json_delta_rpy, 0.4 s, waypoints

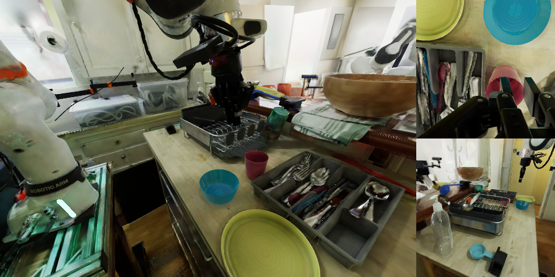R 471 -248 234, 9 -10 -99, -9 99 -11, 20. Camera 232 -554 370, 42 80 -44, 87 -49 -6

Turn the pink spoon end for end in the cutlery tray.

{"arm": {"position": {"x": 91.2, "y": -99.0, "z": -120.5}, "rotation": {"roll": -14.4, "pitch": 3.1, "yaw": -5.1}, "grip": 0.23}}
